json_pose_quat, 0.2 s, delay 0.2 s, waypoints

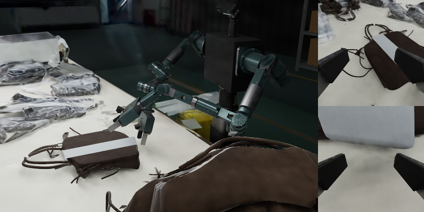R 525 8 67, 24 -1 -97, -7 -100 0, 79. L 720 231 271, 68 -39 -62, -48 -88 4, 80. Camera 1028 1677 894, -32 -88 -34, -94 34 0
{"right": {"position": [0.525, 0.008, 0.067], "rotation": [0.003, 0.992, -0.035, 0.119], "gripper": 0.079}, "left": {"position": [0.720, 0.231, 0.271], "rotation": [0.122, 0.875, -0.215, 0.416], "gripper": 0.080}}

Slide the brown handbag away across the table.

{"right": {"position": [0.524, 0.008, 0.079], "rotation": [0.006, 0.993, -0.036, 0.116], "gripper": 0.080}, "left": {"position": [0.720, 0.235, 0.275], "rotation": [0.121, 0.874, -0.217, 0.419]}}
